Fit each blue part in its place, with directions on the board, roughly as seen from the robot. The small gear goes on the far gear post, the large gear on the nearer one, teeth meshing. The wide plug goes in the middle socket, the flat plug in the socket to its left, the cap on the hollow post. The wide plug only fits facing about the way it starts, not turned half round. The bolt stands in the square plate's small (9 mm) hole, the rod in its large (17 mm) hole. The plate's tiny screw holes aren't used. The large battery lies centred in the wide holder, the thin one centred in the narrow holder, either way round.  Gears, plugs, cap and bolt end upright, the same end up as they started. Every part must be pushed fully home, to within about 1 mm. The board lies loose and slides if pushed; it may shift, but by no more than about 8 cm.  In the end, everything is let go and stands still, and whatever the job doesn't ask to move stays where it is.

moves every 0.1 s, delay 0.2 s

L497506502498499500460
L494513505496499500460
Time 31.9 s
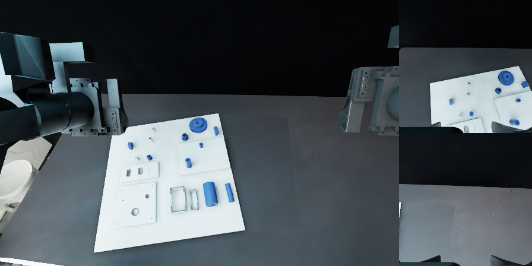C555 R570584309508567573599499490073 L444585317505568573600500492074

L491523508492498500465
L488533512488497500487
L488541514486497500507
L488541513486498500500
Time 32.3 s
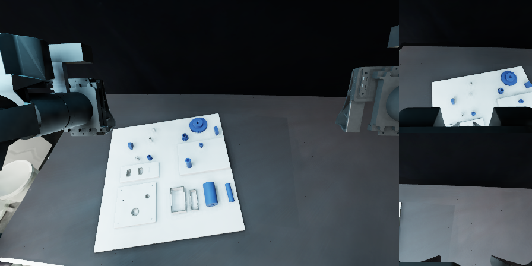C555 R570584309508567573599499490073 L441588319503571571600500495026

L489538512487498500500
L490535512488499500500
L491534512488499499500
L490535511488499499500
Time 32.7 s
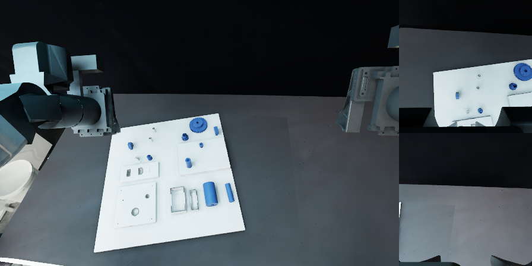C555 R570584309508567573599499490073 L437600323500580560600500500026

L490536510488499499500
L491536509487499499500
L492537508487499499500
L492537508487499499500
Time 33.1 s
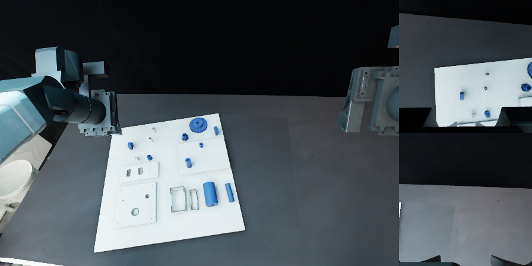C555 R570584309508567573599499490073 L433609326498585552600501503026

L493538504489500499500
L495536501490500499500
L497530500493500499500
L499527502495501499500
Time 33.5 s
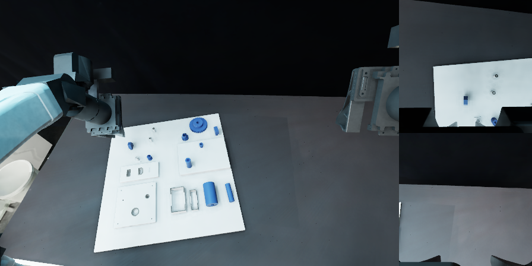C555 R570584309508567573599499490073 L431617329497590544600500505026

L499526502496501499500
L499527501496501499500
L499527499496501499500
L499528497495501499500
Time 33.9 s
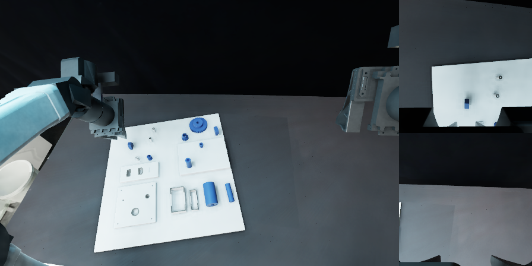C555 R570584309508567573599499490073 L431620331497590544600501505026

L500529495494501499500
L500532493493501499500
L500531491493501499500
L500529490493501499500
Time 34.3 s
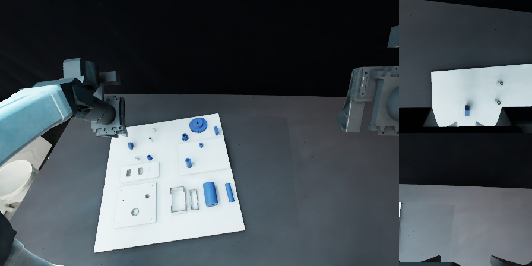C555 R570584309508567573599499490073 L431622334497589546600501505026

L500526489493501499500
L500524490493501499500
L500524489493501499500
L500524488493501499500
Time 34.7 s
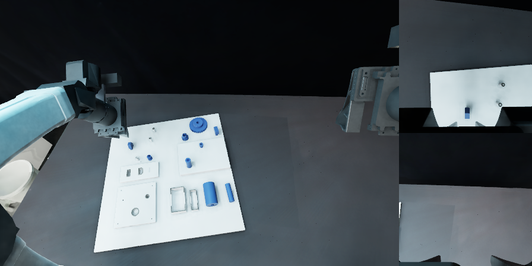C555 R570584309508567573599499490073 L431623334497589546600501505026

L500524488493501499500
L501521489493501499500
L501513493496501499500
L502504497
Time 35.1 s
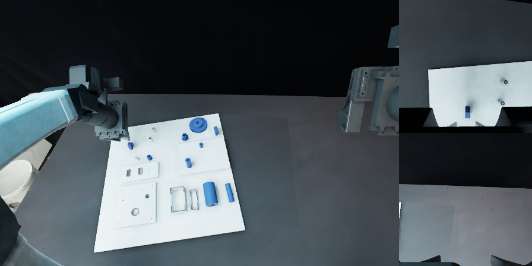C555 R570584309508567573599499490073 L430628332497591542600501505026

L501499499
L501498501
L501497501
L501497501
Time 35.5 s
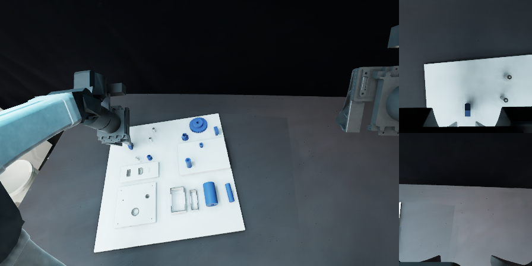C555 R570584309508567573599499490073 L431629331498592540600500504026

L500497501
L500497501
L500497501
L500497501
L500498501
L500498501
L501502502500501500500
L503506504500502500500
L503510505
L503512506
L502515505
L502518504
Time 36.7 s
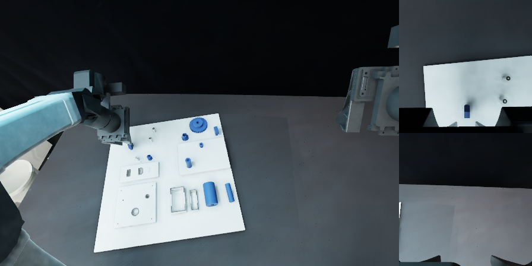C555 R570584309508567573599499490073 L431629332499591542600500503026

L502519503
L503519503
L503517502
L503515501
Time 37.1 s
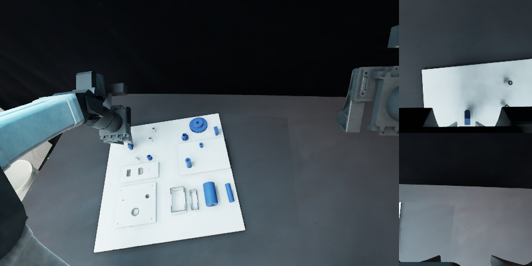C555 R570584309508567573599499490073 L431632334499591542600500503026

L502513499
L502512499
L502512498
L502512497497501500500
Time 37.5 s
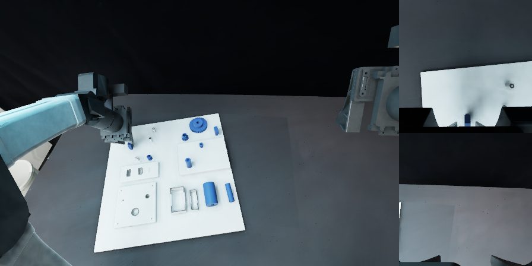C555 R570584309508567573599499490073 L431632335499591543600500503026

L502510497
L502506498
L501502500
hold
